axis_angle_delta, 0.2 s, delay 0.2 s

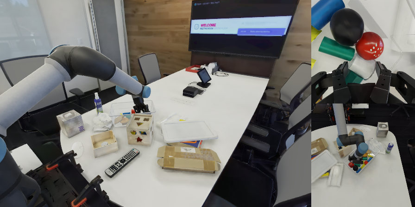R 761 185 52, -3 -35 -94, 4 -94 35, 53. Camera 65 -487 651, 70 55 -46, 62 -79 -1

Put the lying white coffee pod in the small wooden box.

position: 0.0 0.5 5.3; rotation: 0.22 0.16 0.96 0.3; gripper: 1.3
